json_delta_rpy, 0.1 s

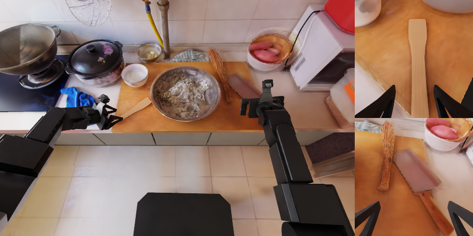R 599 -279 135, 82 -9 -56, -1 -99 15, 99. L 574 310 54, 49 -57 -66, -77 -64 -2, 55. Base. Camera 216 25 658, 50 2 -87, 2 -100 -1

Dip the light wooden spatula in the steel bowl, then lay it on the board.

{"left": {"position": {"x": 0.1, "y": -3.1, "z": -4.9}, "rotation": {"roll": -0.1, "pitch": 0.2, "yaw": -0.1}, "grip": 0.56}}
